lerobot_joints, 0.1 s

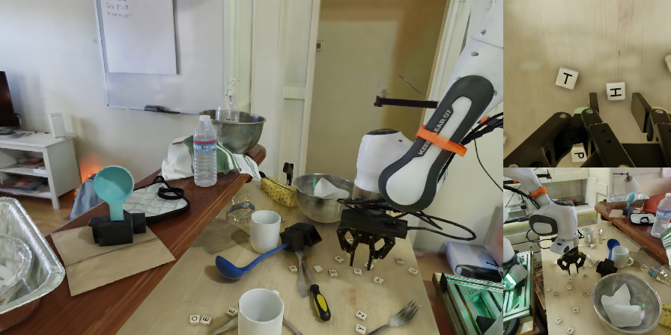R joints -18 -6 -6 -166 -1 160 72, 311 -136 27, -1 0 -100, 100 -9 -1, 38. Camera 402 592 527, 26 -90 -35, -96 -29 4
{"j1.pos": -18.3, "j2.pos": -5.5, "j3.pos": -5.8, "j4.pos": -166.3, "j5.pos": -1.3, "j6.pos": 160.2, "j7.pos": 71.6, "grip.pos": 43}

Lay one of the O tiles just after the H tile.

{"j1.pos": -23.9, "j2.pos": -8.8, "j3.pos": -6.8, "j4.pos": -168.7, "j5.pos": -2.0, "j6.pos": 160.2, "j7.pos": 83.8, "grip.pos": 43}
